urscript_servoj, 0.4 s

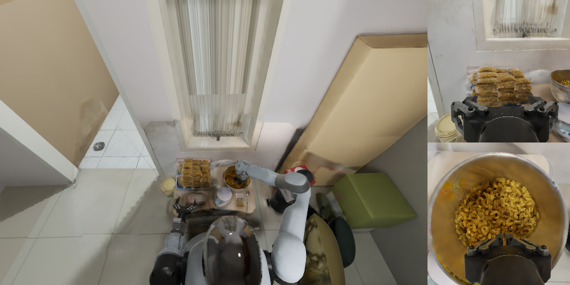R joints 17 62 -84 72 147 -36 48, 567 -155 49, 12 0 -99, 3 -100 0, 6. L joints 105 -79 -33 -128 -9 14 4, 417 209 184, 95 -13 -29, -14 -99 -2, 102. Camera -66 34 1312, 64 -1 -77, -3 -100 -2
servoj([0.2988, 1.0820, -1.4689, 1.2500, 2.5688, -0.6290, 0.8331]) # right
rq_move(240) # right
servoj([1.8245, -1.3761, -0.5828, -2.2298, -0.1538, 0.2487, 0.0698]) # left
rq_move(0) # left

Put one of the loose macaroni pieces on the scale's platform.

servoj([0.3679, 1.0514, -1.4532, 1.3108, 2.6315, -0.6501, 0.8960]) # right
rq_move(251) # right
